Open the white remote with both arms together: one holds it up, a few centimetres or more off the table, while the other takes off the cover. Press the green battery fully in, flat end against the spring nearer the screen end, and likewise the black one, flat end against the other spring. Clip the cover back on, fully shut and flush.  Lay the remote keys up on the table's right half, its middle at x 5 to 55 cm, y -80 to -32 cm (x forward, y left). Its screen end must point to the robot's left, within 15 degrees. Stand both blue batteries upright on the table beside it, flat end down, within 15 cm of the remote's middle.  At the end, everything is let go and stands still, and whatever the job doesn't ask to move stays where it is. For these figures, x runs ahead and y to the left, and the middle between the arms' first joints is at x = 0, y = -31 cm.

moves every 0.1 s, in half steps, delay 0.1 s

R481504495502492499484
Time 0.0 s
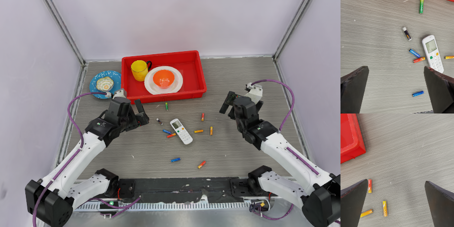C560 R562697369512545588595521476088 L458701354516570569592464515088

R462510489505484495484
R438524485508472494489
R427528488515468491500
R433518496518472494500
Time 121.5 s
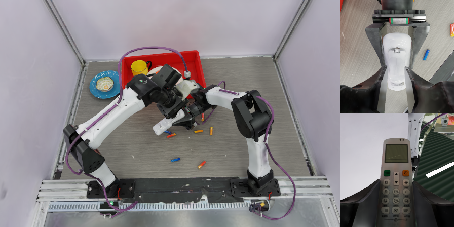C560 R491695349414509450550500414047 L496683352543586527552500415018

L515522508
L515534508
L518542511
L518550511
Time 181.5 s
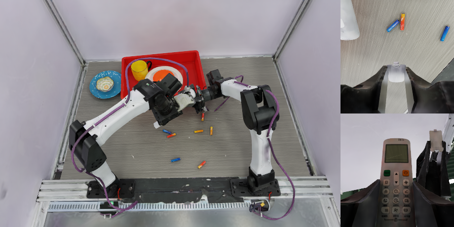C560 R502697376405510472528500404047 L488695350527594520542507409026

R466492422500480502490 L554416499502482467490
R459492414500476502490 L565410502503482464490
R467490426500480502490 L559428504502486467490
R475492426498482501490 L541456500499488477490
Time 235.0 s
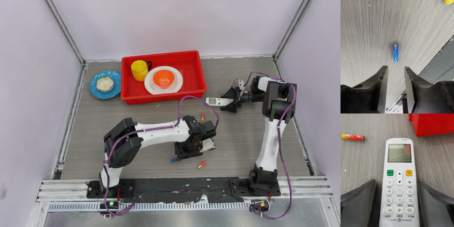C560 R556736396403524507507501600065 L501728322499600499526500403027

R500454498 L486532499490500539500
R502438499 L473542493488500551500
R514420503500504498500 L464540489489500545500
R525404508502508499500 L464532487492500533500
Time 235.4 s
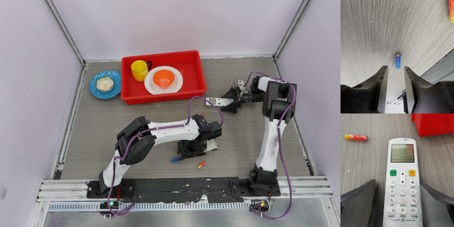C560 R556735394403525506507503600065 L503733324487599496526499403027

R546386515506514499500 L468522486495500521500
R564370524510522500500 L478520488497500514500
R564374526512522501500 L480522489497500512500
R569378523512524503500 L481528487497500512500
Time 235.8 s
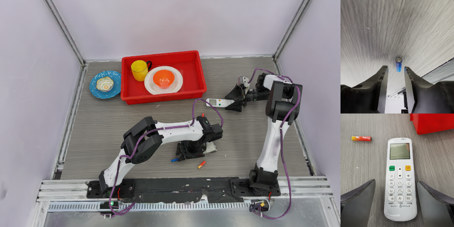C560 R562729394404527509511506599065 L502736323480598494526499403027

R563386520512522503500 L481534487499500512500
R557394518510520502500 L481536487499500512500
R541406516512516503500 L479532487497500512500
R535412517512514503500 L479524487497500512500
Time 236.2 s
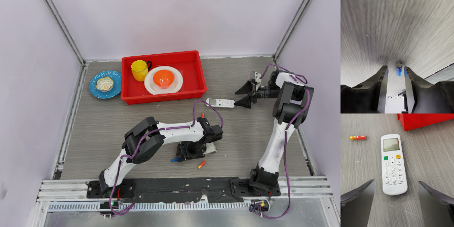C560 R572722396406527518521506598065 L502738323480598494526500403027

R532418514512512503500 L478518488498500510500
R535422517512514501500 L478516488497500512500
R537424517514514501500 L478516488497500512500
R533430516514512501500 L478516488497498512500
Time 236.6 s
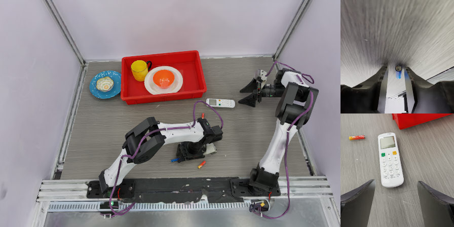C560 R577720396406527522525507597065 L502739323480598494525500403027

R525428516514510501500 L478514488498500510500
R523430516514510501500 L480512489498500510500
R519434515514508501500 L480512489498498510500
R515438514514508501500 L480512489498498510500
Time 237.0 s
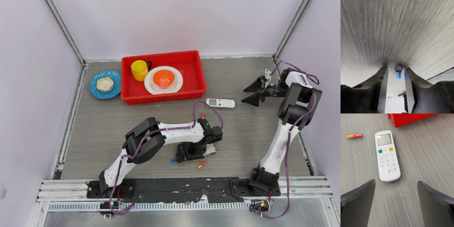C560 R580718396407527525528507596065 L502739323479598494525500403027

R511438515515506499500 L482512489498498510500
R506442516515506499500 L484508490498498508472
R504442516515506499500 L483502492498498508472
R504442516515504499500 L487502495499498506483
